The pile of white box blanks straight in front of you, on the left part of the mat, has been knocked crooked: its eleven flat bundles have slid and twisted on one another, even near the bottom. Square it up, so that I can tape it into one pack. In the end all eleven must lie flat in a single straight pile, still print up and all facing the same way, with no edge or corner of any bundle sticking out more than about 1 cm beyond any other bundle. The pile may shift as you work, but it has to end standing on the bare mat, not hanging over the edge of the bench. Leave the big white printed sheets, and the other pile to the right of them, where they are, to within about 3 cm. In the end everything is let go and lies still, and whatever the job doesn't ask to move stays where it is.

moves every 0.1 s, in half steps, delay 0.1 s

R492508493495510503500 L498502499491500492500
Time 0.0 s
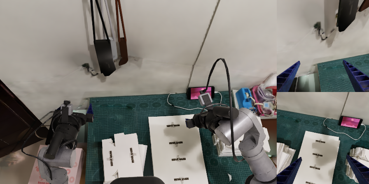C561 R567726350479582553595503533104e612699271 L435727366509528596599503490104e428749253

R486516488489518506500 L495502496482498482500
R484514488490516505500e506476500 L493496499485498484500e461478530
R485514490492516503500e508470497 L494500498485496484500e457476526
R485518487490518505500 L497508492477494483500
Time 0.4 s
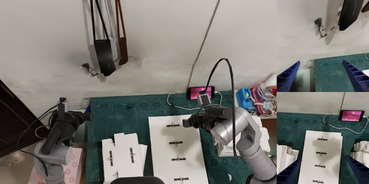C561 R565729348482584551598508521104e611697272 L434727365511537592599491492104e424746258

R485516487490516505500 L502502494483496486500
R485514487490516505500 L498500496485492484500
R482516487489518506500e502478504 L498510490479490482500e481478526
R485516490492514506500e506472500 L499504492483492486500e472478518
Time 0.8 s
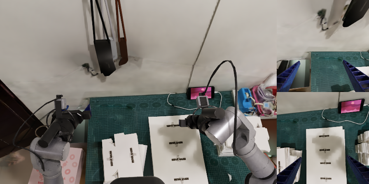C561 R562732346485587546599514506104e611696274 L434729364512548587597478499104e422743263

R489514491492516503500 L499506489484492488500
R483518486489520506500 L505512485480488483500
R485514490493514505500 L502506491485490487500
R488514490492514503500e499484504 L502508489485490487500e478480513
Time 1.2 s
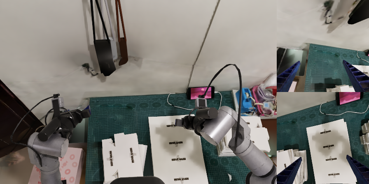C561 R559735344486589543598518494104e610693275 L434731361511557581595469509104e420739267

R485516487489520506500e498480509 L502512483480486483500e471476512
R489512491492514503500 L499510486484490488500
R488514490490514505500 L503510487485488487500
R485516487489520506500 L503514481480484483500
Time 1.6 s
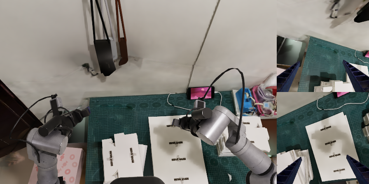C561 R556738341488592538596521480104e610691276 L434733358511566574589460522104e416735270

R488514490493514505500e499488504 L505508485486490488500e470480504
R488512492493512505500e500482503 L505508485486488488500e459476499
R486516488489518506500 L500518479481484489500
R488514490490514505500 L504516483484488488500
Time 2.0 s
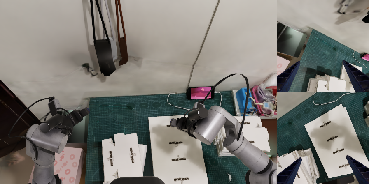C561 R554741339488593534592523467104e609691278 L435736354511574567581455537104e412732271

R489512491492514503500 L502512483485488490500
R488514490490518505500 L505516478483484486500e460472495
R488514490492514506500e499490504 L503514481485486490500
R488514490492514506500e500486503 L503516481485488490500
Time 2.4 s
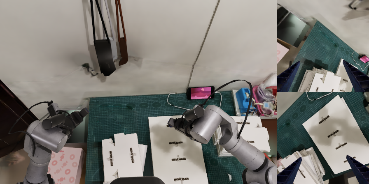C561 R551744337488595529586524455104e607692279 L436738350511580559572452550104e406727271

R489514491492516503500 L505516478485486487500
R488514490492516503500 L501516480485486490500e474480493
R488512490490516505500 L504518477485486490500e475480495
R488514490490516505500 L504518477484484488500
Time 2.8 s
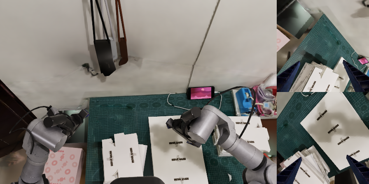C561 R549746335488596525579524444104e607691280 L437742346513585552562453562104e402724271

R487514491490516505500 L504518477485486487500
R488514490492516506500e499494502 L504518477485486487500
R488514490492516506500e500492500 L505518475484484488500e479486490
R489514488490514505500 L504518474485484490500e477484490
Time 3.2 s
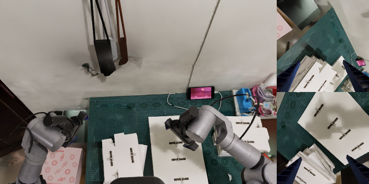C561 R546749333486597520571524434104e606692281 L438745341516589544550455574104e400723270

R490510494495508503500 L502512486491492495500
R491510495495510503500 L503512484490492494500
R489512491493514505500 L505516478488488490500e481486489
R488514490490516505500 L507518477486486488500e475482483
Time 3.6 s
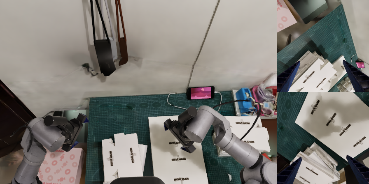C561 R544751331485597517564522427104e605692282 L439748337518591537541459581104e397721268

R491512492492512503500 L500516482490490494500
R491512492493512505500 L504514483491490492500
R488512490493514505500 L504516477488488490500e480486486
R486514488490514505500 L507516474485488490500e475478483
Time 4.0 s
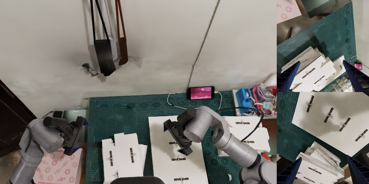C561 R542753330484598513556520420104e605694282 L440751333521592532531463588104e394720266

R488512490493510505500 L501516480488488495500
R489512491493512505500e501498498 L504518480490490494500
R488512490490516505500e501500498 L505518475488490492500e480484483
R488514490490516505500 L507516474488488490500e476476482
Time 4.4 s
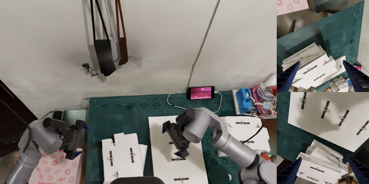C561 R539755328481598510549518414104e605695282 L440753329523594526522468592104e391718263

R489514491493514505500 L501516477488488492500
R489514488493514505500 L505518475488490492500
R486514488490514505500 L507518477487490494500e485482487
R486514488490514505500 L508516475487490494500e482476487
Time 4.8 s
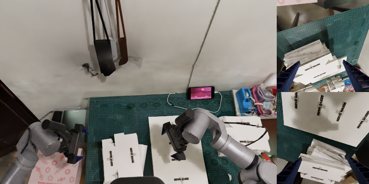C561 R537758326479598507538515409104e605696282 L441757325527594521513475596104e388715260

R488514490492514506500 L503516479488490495500
R494508492495508503500 L503510487494494495500
R492508493496508502500 L502510486493496496500
R490508494495510503500 L503510484493494496500e490484494
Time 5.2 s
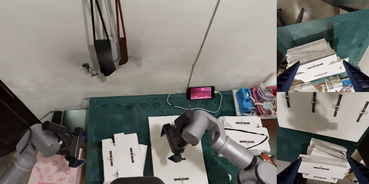C561 R535760324476597503528510405104e605698281 L443760320530594515505483598104e386713258

R491510492495510503500 L504512483493494496500e488482492
R492510491495510503500 L502512483491496498500
R492510491495508503500 L503510484493496496500
R492508493495506503500 L500508487493494496500
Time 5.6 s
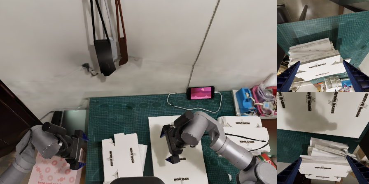C561 R533762323474597502521507403104e604699281 L443762317532594511501488599104e384711257

R494506495496506502500 L503506490494496498500
R495506496497506503500 L502506491496498499500
R494506495497506503500 L501506490496498499500e494490498
R494506495496506502500 L502508489494496498500e494488498
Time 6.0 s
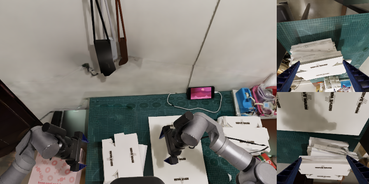C561 R532763322473596500517505402104e604700281 L444763315533594509498491600104e384711256

R495504496496506502500 L501506490494496500500
R495506496497506503500 L502506491
R495506496497506503500 L502504491496498499500
R495506496496506502500 L502506491
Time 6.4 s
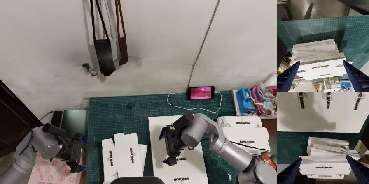C561 R531764321471596499513503401104e605701280 L444764314533594506496495600104e383710256

R495504496496506502500 L501508490496498499500
R494506495496506502500 L501508490493498499500
R494506495497506503500 L503506490493498499500
R494506495497506503500 L504506493
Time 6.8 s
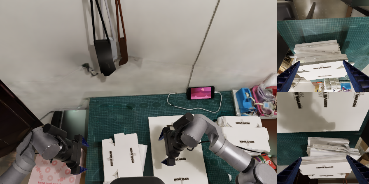C561 R530765320470595498508501400104e605702280 L444765312533594503495498600104e383710255

R498504496 L502504494498498499500
L502502494e496492499
Le497490500
hold
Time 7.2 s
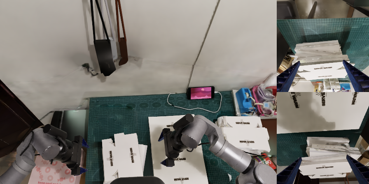C561 R530765320469595498506500400104e605702280 L444766311534594503493500600104e383710255

hold
hold
R490506502500498500500 L508506499499498502500
R480514501500496497500 L514514499
R474518499 L517518499500498503500
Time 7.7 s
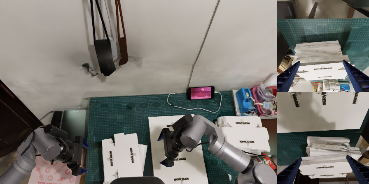C561 R529766320469595498507500400104e604703280 L445766311533594503492500600104e383710255

R480514499 L513514500
R483514498498496499500 L516512500500498503500
R480516501 L514516502
R479518500500496497500 L517518499500498503500
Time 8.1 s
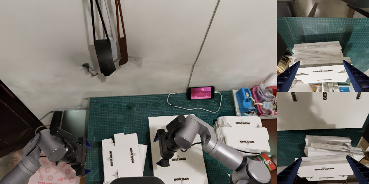C561 R525769320470595497509500400104e601705283 L447769311531595503490500600104e385712257

R482516500 L513514500
R480514499501496498500 L516512500499498502500
R479516500 L516516500500496503500
R476518500498496499500 L517518499500496503500
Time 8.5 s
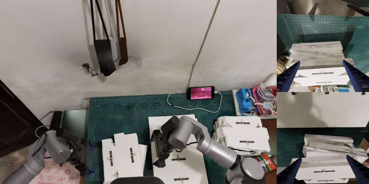C561 R520772320472596497512501401104e597708285 L451773311530595504488500599104e386714258

R482516500 L514514499
R482514500500496497500 L513514500500498503500
R482516500 L513516500499496504500
R479516500500496497500 L517516499
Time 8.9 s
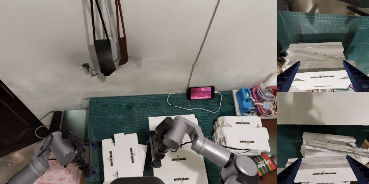C561 R516775320472596496514500401104e593710287 L453776311528596504486500599104e388716259

R482516500 L514514499500498503500
R483512498 L513512500
R486512498 L514510499
R484510500500498500500 L513510500499498502500
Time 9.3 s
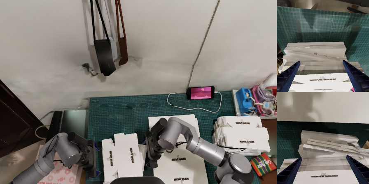C561 R512778320474596496516500401104e590712289 L457778311526596504484500599104e390718261

R486510498 L511510502
R487508500 L509508502
R489508498500498497500 L507508501
R492506501 L506506502
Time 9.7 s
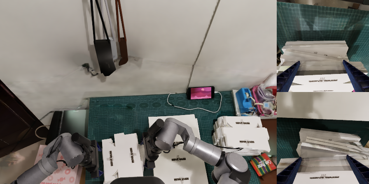C561 R509780319473596496517500401104e588713290 L459780311526596504483500599104e392720262

R493504499 L506504502
R493502499 L506502502
R491500498 L509502502
R491500498 L509502502
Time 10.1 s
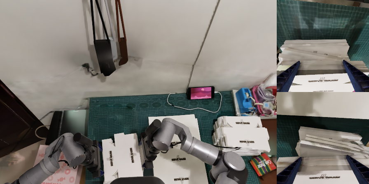C561 R507780319474597496517500402104e585714291 L461780311526596504483500599104e393721263

R493502499 L506502502
R493500499 L509500502
R491498498 L511496502
R489498498 L513494503
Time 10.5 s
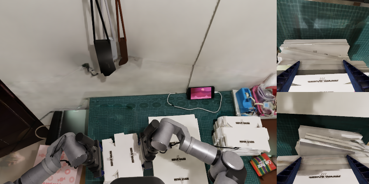C561 R506780319475597496517500401104e584714292 L461781311525597504483500599104e394721264

R487496497 L516492503
R483494496 L520492504
R480494496 L522490505
R480494496 L522490505
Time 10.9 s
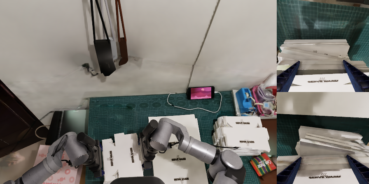C561 R506780319477597496517500401104e584714292 L461780311523597503483501599104e395721265

R480494496499498504500 L520490504502502494500
R480494496500498506500 L520492504502502494500
R480494496499498507500 L520492504502502494500
R480494496499498507500 L520492504502502494500
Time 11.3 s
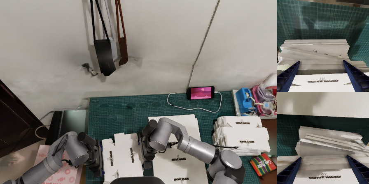C561 R506780319477597496517500401104e583714292 L461780311523597503483501599104e395721265

R480494496500498506500 L520492504502502494500
R481492494 L520492504502502494500
R481492494500498506500 L520492504502502494500
R480494496500498506500 L520492504502502494500
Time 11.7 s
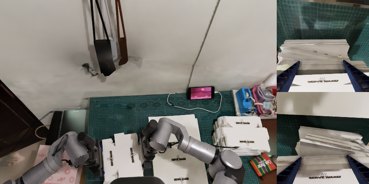C561 R506780319477597496517500401104e583714292 L461780311522597503483501599104e395721265

R480494496500498506500 L520492504502502494500
R485492484500504506500 L524490502502508494500
R488490474500510506500 L527490502502514494500
R487492478498506506500 L527490499501512493500
R486490480499506507500 L525492498501510493500
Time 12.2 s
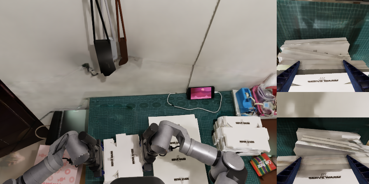C561 R507780317477597497512500401104e585714291 L462780311523597502488500599104e396721266

R487490475499510507500 L525490498502514494500
R485490477500508506500 L525490498501512496500
R484490481500506506500 L525492498500510494500
R484492481500506506500 L527494497501510493500
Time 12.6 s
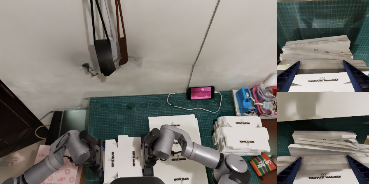C561 R508780313477597498505499400104e588715289 L463780311522597501495500600104e396720268

R486492483502506507500 L527492497501510493500e501490511
R486492483502506507500 L528492498501510493500e502488513
R483492486500506506500 L525492498501510493500
R482492487499504507500 L524494497500508494500
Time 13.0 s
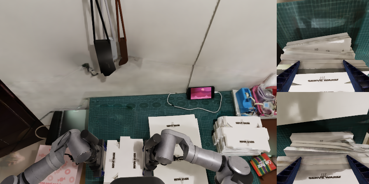C561 R509780310477597500499500400104e590715287 L464780311523597500501500600104e396719269

R485492487500504506500 L527492497500508494500
R485492487500504506500 L527494497501508493500
R484492488500504506500 L527494497499508492500
R484492488500504506500 L527494497499508492500
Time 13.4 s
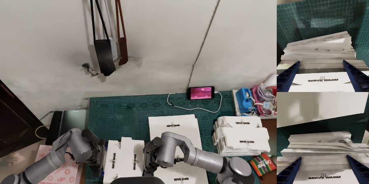C561 R510780308477597501495500400104e591716286 L464780311522597499505500600104e397718270

R484492488500502506500 L528494495500506494500
R485492487500502506500 L526494494500506494500
R485492487500504506500 L528494495501508493500
R485492487500504506500 L528494495499508492500
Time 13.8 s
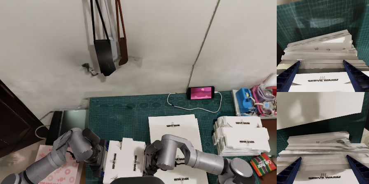C561 R510780307477597502492500400104e592716285 L465780311522597498508500600104e397718270

R484494488500504506500 L528494495498508493500
R484494488502504507500 L526496494498508493500e504492511
R484494491500502506500 L526494494500506494500e502492507
R483492496499498507500 L525494492500504494500
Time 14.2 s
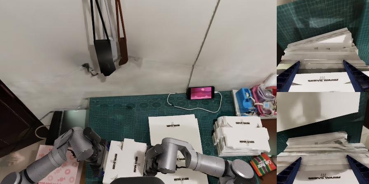C561 R511780305477597503487500401104e593716284 L465780311522597497512500599104e398718272

R481492497500498506500 L524494494499502492500
R481492497500498506500 L524494494499502492500
R481492497500498506500 L524494494500502494500
R481492497500498506500 L524494494500502494500
